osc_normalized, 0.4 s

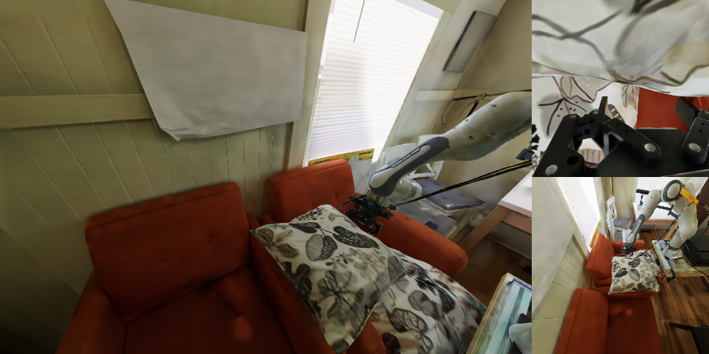R 500 3 -80, -6 40 -91, 100 3 -5, 87. Camera 256 663 548, 73 -45 -52, -50 -86 3

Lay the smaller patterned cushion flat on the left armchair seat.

[0.010, 0.047, 0.043, -0.029, -0.018, 0.019, -0.99]
